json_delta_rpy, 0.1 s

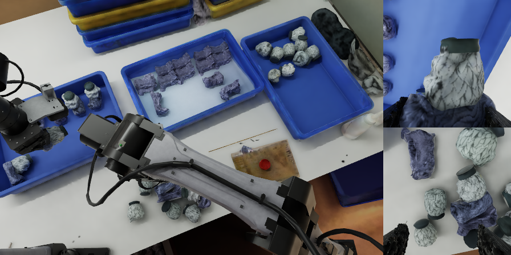R 209 103 117, 1 7 -100, -6 -100 -7, 62. L 291 361 149, -1 2 -100, -77 -63 -1, 57. Camera 103 2 702, 35 -1 -94, -2 -100 0

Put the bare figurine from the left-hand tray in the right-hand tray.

{"right": {"position": {"x": -6.0, "y": 3.7, "z": -0.6}, "rotation": {"roll": 0.0, "pitch": 0.1, "yaw": 0.8}}, "left": {"position": {"x": -0.1, "y": 0.7, "z": -0.6}, "grip": 0.54}}
